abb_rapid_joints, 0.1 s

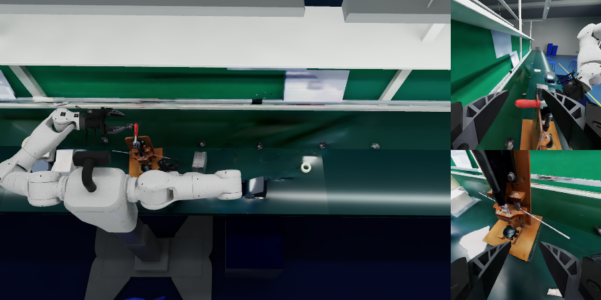R joints -32 -6 -33 -138 63 -3 -34, 259 -144 123, 62 41 -67, 48 -87 -9, 53. L joints 57 -35 -51 -111 -53 21 -44, 396 7 355, 16 -95 -27, -99 -17 1, 72. Camera -487 -469 1817, 45 0 -89, 1 -100 1
T_ROB_R: MoveAbsJ [-32.3,-5.9,-33.0,-138.5,62.6,-3.0,-34.3], vmax, fine, tool0;
T_ROB_R: g_MoveTo 53.2;
T_ROB_L: MoveAbsJ [56.6,-34.8,-51.3,-110.9,-52.6,21.1,-44.2], vmax, fine, tool0;
T_ROB_L: g_MoveTo 71.9;

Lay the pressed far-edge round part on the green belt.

T_ROB_R: g_MoveTo 53.7;
T_ROB_L: MoveAbsJ [56.1,-34.3,-52.0,-111.1,-52.8,20.8,-45.1], vmax, fine, tool0;
T_ROB_L: g_MoveTo 74.1;
